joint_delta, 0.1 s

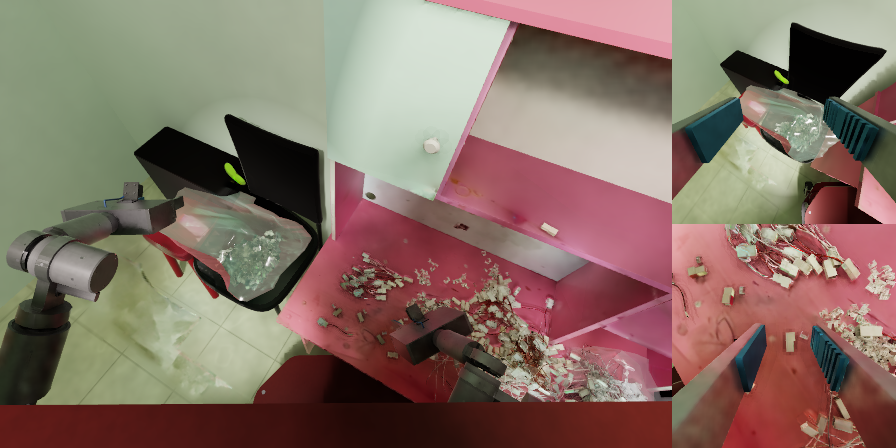R joints 94 -83 34 82 -10 -52 -144, 280 -174 54, 45 22 -86, 44 -90 0, 41. L joints -87 -86 111 -127 14 77 -20, 468 373 291, 74 0 -67, 1 -100 1, 74. Torso joints 192. Base. Camera 60 -1 845, 54 -1 -84, -1 -100 0

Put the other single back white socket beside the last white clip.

R455525504621483428490533 B500500500
